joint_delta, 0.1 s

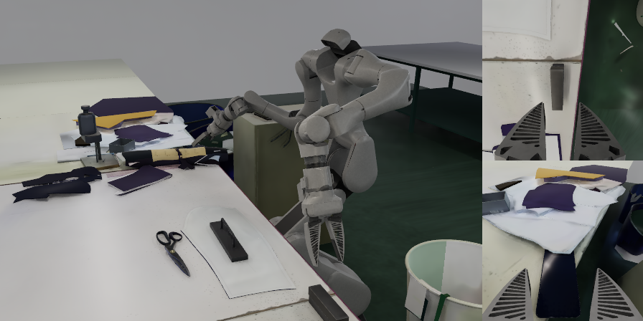R joints -84 -11 44 -120 56 -61 -52, 366 -684 44, 38 -62 -68, -85 -52 0, 118. L joints -52 88 135 -80 20 -3 -75, 414 718 155, 0 38 -92, -100 0 -1, 63. Camera 1003 1692 833, -32 -88 -34, -94 34 0

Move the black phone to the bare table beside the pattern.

R500500500500500500500501 L500500500500500500500502
